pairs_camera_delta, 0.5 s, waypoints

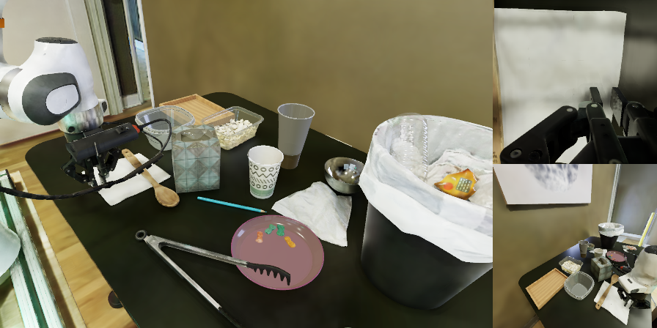R -366 51 759, -5 81 58, -68 40 -61, 18. Camera 504, 5 -82 -57

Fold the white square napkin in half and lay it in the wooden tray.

position x=+11 y=-34 z=-15 rotation rx=-0.8 ry=-0.3 rz=+0.2 grip=-18
